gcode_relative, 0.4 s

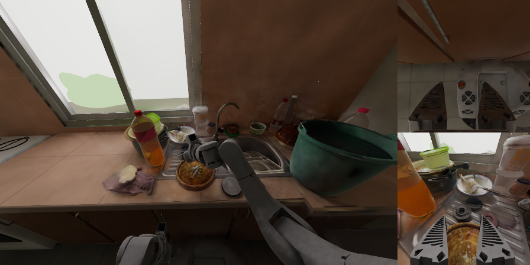R 559 131 68, 67 39 -63, 49 -87 -2, 103. L 198 228 -304, 17 1 -99, 0 -100 0, 119. Base. Camera 50 28 556, 84 4 -55, 2 -100 -3

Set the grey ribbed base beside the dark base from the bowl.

T1 G91 G1 X6.1 Y7.9 Z3.1 A0.1 B0.6 C0.5 S102.5
